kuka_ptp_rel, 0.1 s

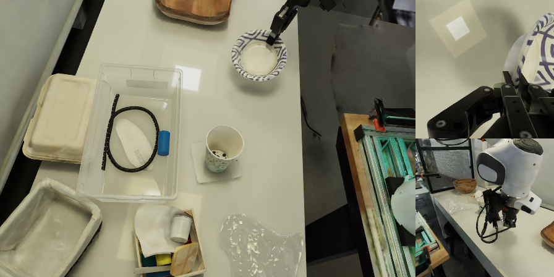R joints -52 26 -7 -113 31 125 -45, 359 -446 121, 24 32 -92, 53 74 40, 11. Camera 631 216 751, -13 -46 -88, -99 -1 15

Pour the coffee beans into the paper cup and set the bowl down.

PTP_REL {A1 -2.03, A2 3.10, A3 0.46, A4 3.67, A5 1.08, A6 -2.71, A7 -1.02}
GRIP(10.1)
